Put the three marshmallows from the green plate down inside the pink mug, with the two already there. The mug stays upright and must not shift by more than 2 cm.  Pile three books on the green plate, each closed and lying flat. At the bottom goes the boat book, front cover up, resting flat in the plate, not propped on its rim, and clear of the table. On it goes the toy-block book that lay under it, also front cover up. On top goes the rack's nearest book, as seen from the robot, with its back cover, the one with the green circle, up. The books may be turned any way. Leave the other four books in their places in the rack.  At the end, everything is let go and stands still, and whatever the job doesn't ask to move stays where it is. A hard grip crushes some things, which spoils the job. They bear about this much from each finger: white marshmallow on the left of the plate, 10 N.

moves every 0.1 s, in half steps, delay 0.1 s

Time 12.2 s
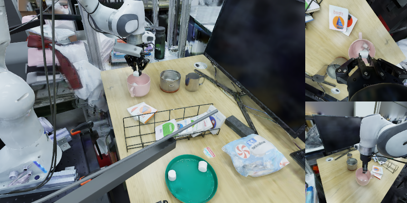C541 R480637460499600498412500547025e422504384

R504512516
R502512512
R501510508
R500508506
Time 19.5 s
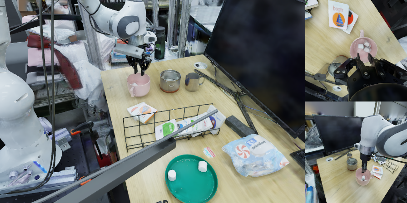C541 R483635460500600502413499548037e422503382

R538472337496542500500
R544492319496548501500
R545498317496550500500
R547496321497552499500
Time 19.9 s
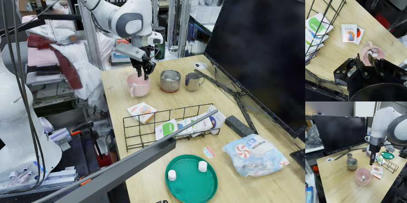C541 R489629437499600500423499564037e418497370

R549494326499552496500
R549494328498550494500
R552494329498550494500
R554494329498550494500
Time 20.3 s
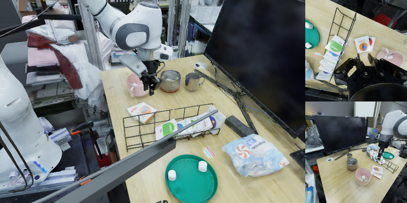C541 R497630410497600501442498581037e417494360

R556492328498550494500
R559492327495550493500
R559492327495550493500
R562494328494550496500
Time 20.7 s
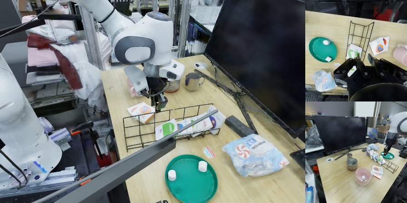C541 R504630384498600502464497593037e416493353

R562496328494550496500
R564496327494550496500
R566514339494546496500
R568532351493544498500
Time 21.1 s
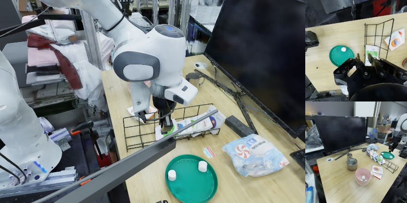C541 R510629358499600503487497599037e417493349

R563568383493536498500
R559596406492526501500
R552612432490516502500
R548614446490510502500
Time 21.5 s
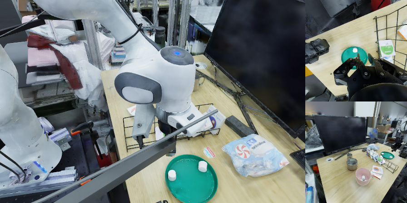C541 R514636341500600504506496600037e424495350

R545596460490506502500
R542578469492502501500
R538548477493500498500
R537526484
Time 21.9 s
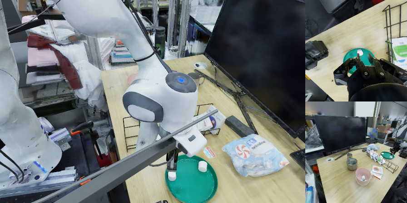C541 R516649337499600502511498599037e436501356

R534512487
R531506491
R529504491
R526506490
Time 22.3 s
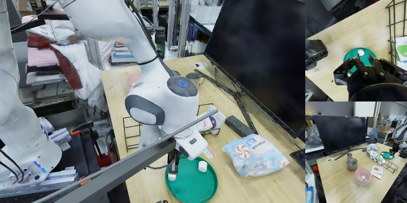C541 R517651336499600501511499599037e439502357

R523506492
R516508492
R509506497
R504504499
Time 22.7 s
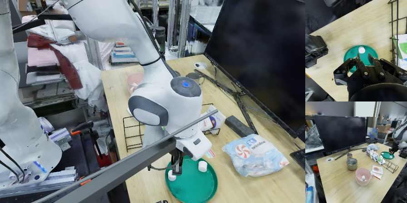C541 R520651335500600500510500599037e440503357

hold
hold
R498496501
R496496501
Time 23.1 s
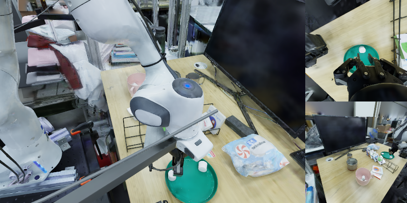C541 R520652335500600500510500600037e441504357

R496496501
R496496501
R496496501
R496496501
R496496501
R496496501
R496496501
R496496501
R496496501
R496498501
R496498501
R496500500
hold
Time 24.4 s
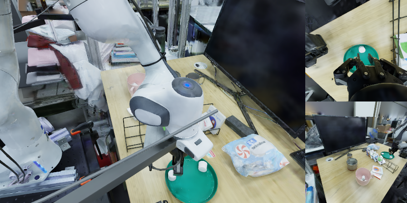C541 R520651335500600500510500600037e441504357

hold
hold
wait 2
R496520500500500500505
R491542499500500500505
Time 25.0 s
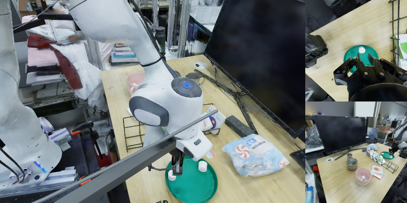C541 R520652335500600500510500599038e441504357

R490562497
R492576496
R498576494
R504570494
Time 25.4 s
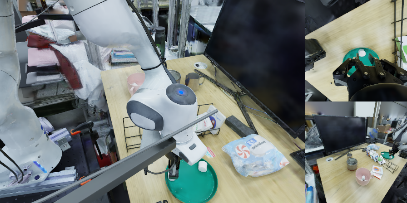C541 R518657335501600501511499599042e443505357

R509550497
R514534497
R517522500
R519516499
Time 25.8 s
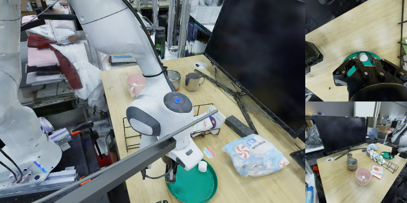C541 R516662335500600500511500599042e447508358

R517516500
R516516498
R515516499
R510514498
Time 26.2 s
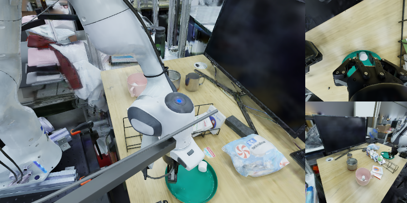C541 R517663335501600500510500599042e448509358

R506510498
R502504499
hold
R498496501
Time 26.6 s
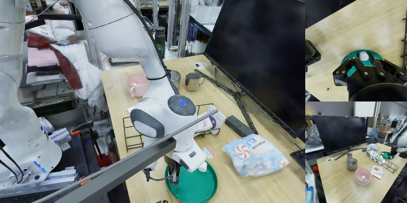C541 R518665335500600500510500600042e450511359

R498494501
R498496501
R498496501
R498496501
R498496501
R499496503
R497496503
R497496503
R497496503
R497496503
R496496501
R496498501
R496498501
R494500500
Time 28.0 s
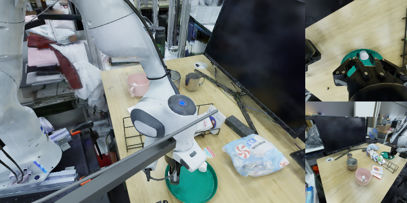C541 R519664335501600500510500599042e450511359

R494500500501500502482
R496500501501500502482
R498500501501500502485
R498500501501500502495
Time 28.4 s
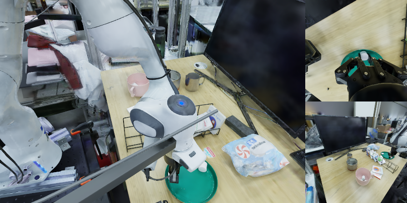C541 R518664335500600500510500599027e450510359

hold
hold
hold
hold
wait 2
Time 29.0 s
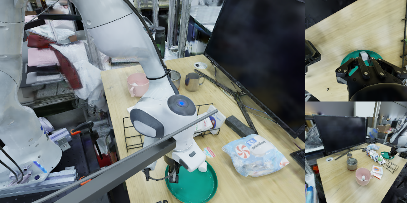C541 R518664335500600500510500599024e450510359

hold
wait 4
R503478497
R504456499
R501410508
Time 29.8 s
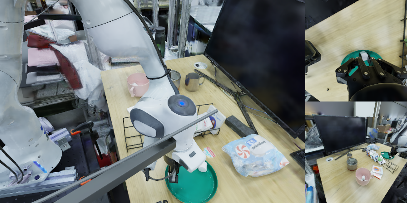C541 R518664334499600501510499599024e448509358

R497372520497498499500
R487346541499496498500
R476334556501494497500
R462356582502490499500
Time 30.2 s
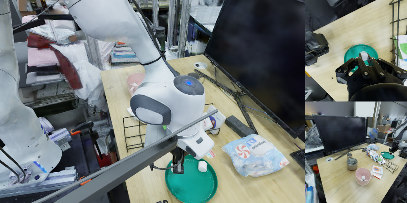C541 R520647335499600499507501600024e438502356

R452382601502488499500
R444428632501482497500
R441464652499476498500
R439490668499472498500
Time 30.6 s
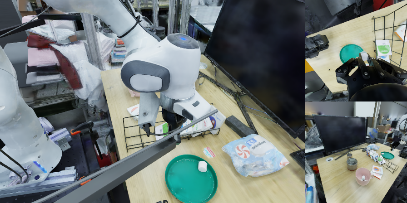C541 R515629350499600501498499600024e421494350

R441502673497470499500
R442504673497470499500
R447504669497470497500
R449502668497470497500
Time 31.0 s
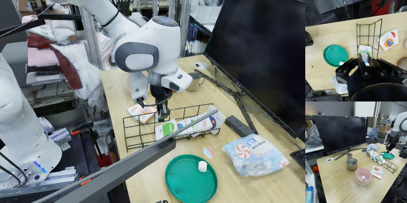C541 R506628376498600501481498598024e415493351

R451502667497470497500
R451502667499470496500
R456502670499470496500
R460504673499472496500
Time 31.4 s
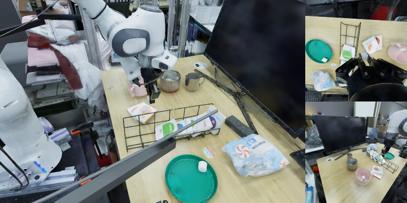C541 R497628400499600501464499593024e414493355

R463510676497472499500
R462514680497472499500
R463520682498472501500
R462522685498474501500
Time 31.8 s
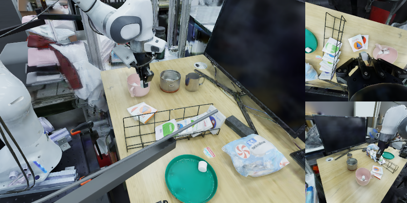C541 R490626424501600501448500585024e414494361

R460524685497474503500
R466532666497478503500
R470542650497480503500
R482558613497488503500
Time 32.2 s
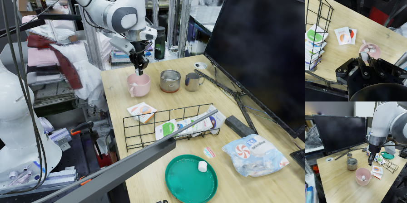C541 R483626448501600501435500576024e417497371

R489568585499492503500
R495570555
R498568541
R500552534
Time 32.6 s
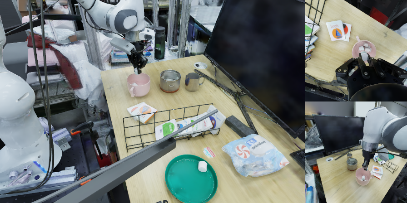C541 R481633457500600499431501572024e420501380

R499538532
R498526530
R498520530
R496518525
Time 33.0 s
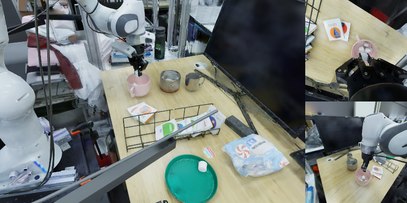C541 R481636458500600499431501573024e421503382

R498514518
R499510509
R501504504
hold
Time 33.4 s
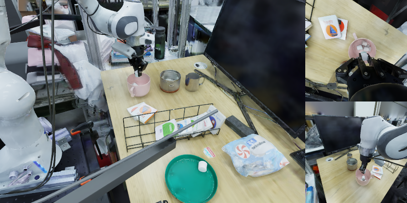C541 R481639461500600500431500573024e422504385

R501496497
R500496496
R500496496
R500496494
R500496494
R498496494
R498496494
R498496494
R499496496
R499496496
R499496496
R497498497
R496498495
R496500495
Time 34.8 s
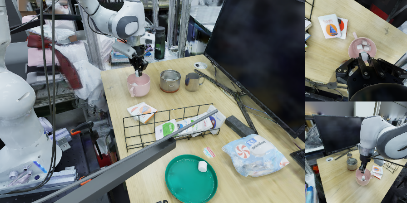C541 R481638461500600500431500573024e422504385

R496500495
R496500495
hold
hold
R506518504
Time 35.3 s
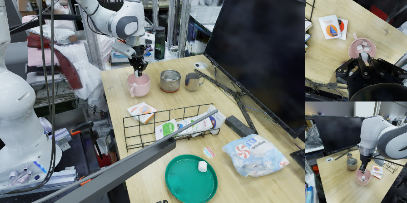C541 R481638461500600500431500573024e422504384

R512536508
R515562512
R519586516
R520596518
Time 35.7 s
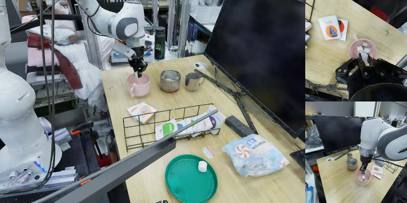C541 R481641460500600500431500573024e423505386

R520596518
R518580521
R519562523
R518542525
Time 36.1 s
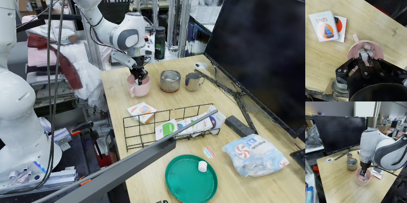C541 R481652459500600499431501573024e426509391

R518526525
R517518523
R515516524
R515516522
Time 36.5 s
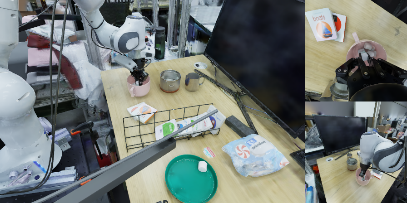C541 R481654460500600499431501573024e427511392

R514516520
R511516519
R509514514
R505510509
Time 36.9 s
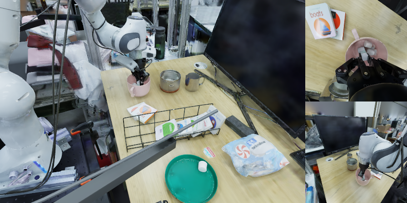C541 R483655462500600500431500573024e428512393

R501504504
hold
R497496499
R497494497
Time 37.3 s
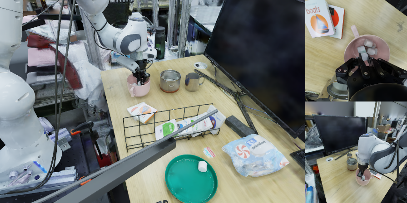C541 R483657463500600500431500573024e429513394

R497494497
R497494497
R497494497
R497494497
R497494497
R497494497
R497496497
R496496495
R496498495
R496500495
R496500495
R496500495
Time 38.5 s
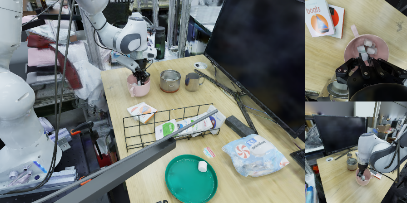C541 R483656463500600500431500573024e429513394

R497500497
hold
hold
hold
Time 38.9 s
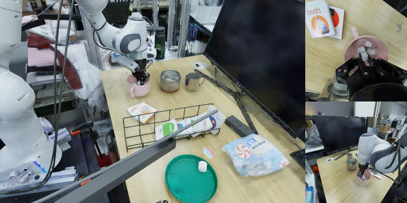C541 R483656462500600500431500573024e428513394

hold
R500500500498500501513
R500500500498500501513
R500500500498500501510
hold
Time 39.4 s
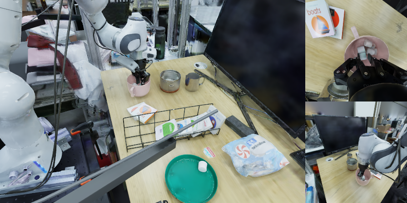C541 R483656462500600500431500573037e428513394

hold
hold
hold
hold
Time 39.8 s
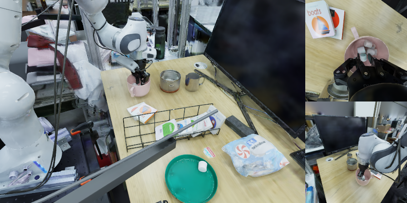C541 R483656462500600500431500573037e428513394

R503500503
R503500503
R503500503
R503500501
R503502501
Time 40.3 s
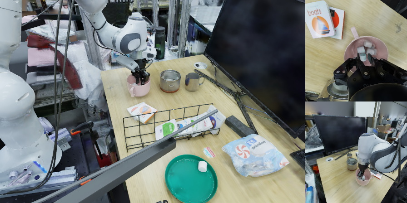C541 R483656462499600500431500572037e428512394

R502478499
R502454499
R503406497
R504364494
R514354469501504497500
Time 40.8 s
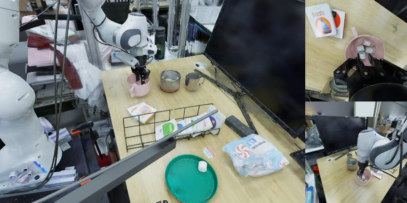C541 R483650463499600499431500573037e427510391

R524360444501506497500
R543406399499510498500
R559450361499512498500
R572486332497514499500
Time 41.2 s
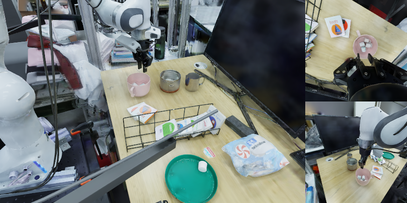C541 R488630458499600501435499576037e422502381

R578502320497514499500
R578506320499514498500
R578504324500514496500
R578500330502514495500
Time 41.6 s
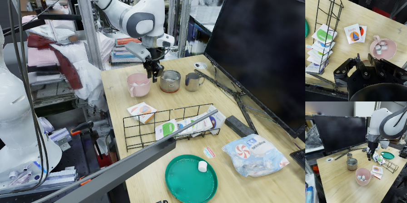C541 R501629432497600499442500582037e423499372

R579500334502514495500
R580500336502514495500
R581502338502514495500
R581502340504514494500
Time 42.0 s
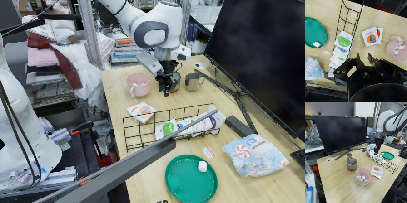C541 R513628406497600498450500587037e425498366

R582504342504514494500
R585506343504516494500
R592506344502516495500
R601510345500516496500
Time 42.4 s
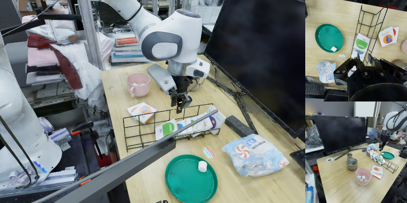C541 R524627381498600499459500591037e428498361

R604514344500516496500
R600532354499514498500
R592548363500514500500
R576582395498510501500
